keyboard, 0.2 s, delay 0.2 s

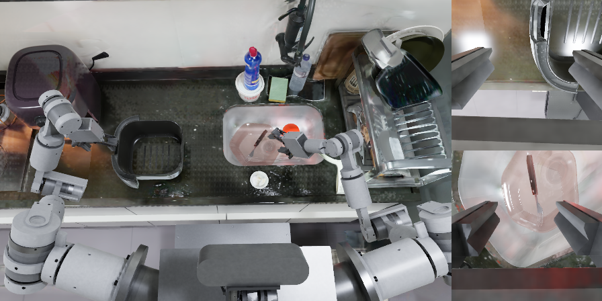R 200 1248 478, -37 85 37, 59 52 -61, 58. L -436 1093 399, 1 100 -1, 100 -1 0, 74. Camera 1298, 0 94 34, 100 0 0

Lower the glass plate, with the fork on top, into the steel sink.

R> f1 s1 z2
